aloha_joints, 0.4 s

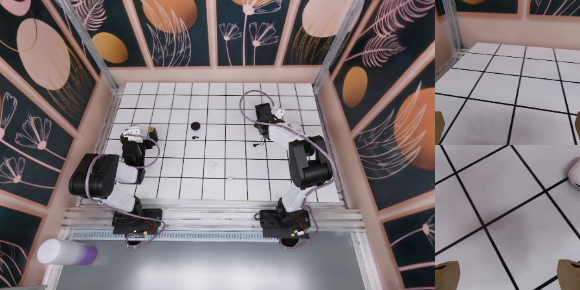R joints 15 96 57 -17 25 39, 410 -274 82, 59 -29 -75, -51 -86 -7, 70. L joints -3 88 11 69 -12 -2, 360 324 118, 97 17 -15, 17 -99 1, 93. Camera -186 -53 947, 49 2 -87, 1 -100 -2
[-0.044, 1.542, 0.185, 1.208, -0.211, -0.043, 1.00, 0.265, 1.680, 1.000, -0.293, 0.435, 0.679, 0.75]

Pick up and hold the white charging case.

[-0.044, 1.542, 0.185, 1.208, -0.211, -0.043, 1.00, 0.156, 1.910, 1.266, -0.559, 0.630, 0.982, 0.76]
